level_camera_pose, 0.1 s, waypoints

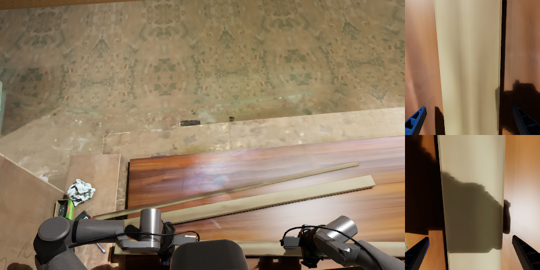R 364 1183 105, -9 99 -6, 2 6 100, 86. L -136 1182 116, 17 98 -5, -1 -5 -100, 86. Camera 1253, -1 89 45, 100 2 0
R591796276491599494502506600086 L466795279517598495499495400086

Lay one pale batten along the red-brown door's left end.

R591797276491599495503505600085 L466797279517598495498495400085
